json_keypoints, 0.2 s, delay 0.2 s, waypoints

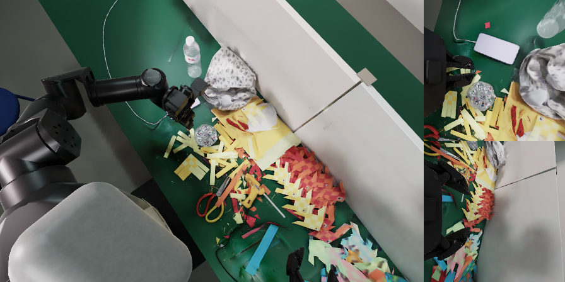R 381 -333 241, 78 23 -58, 28 -96 -1, 92. L 311 285 42, -1 0 -100, 31 -95 0, 9. Camera 233 -11 940, 14 19 -97, 81 -58 0
{"right": {"points": [287.3, -360.4, 311.4, 365.0, -278.7, 241.9, 396.3, -386.7, 240.8]}, "left": {"points": [311.6, 285.0, 161.5, 315.1, 271.0, 41.5, 306.2, 298.9, 41.5]}}

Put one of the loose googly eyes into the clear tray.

{"left": {"points": [348.2, 240.8, 162.4, 351.7, 230.9, 42.4, 345.0, 249.8, 42.4]}}
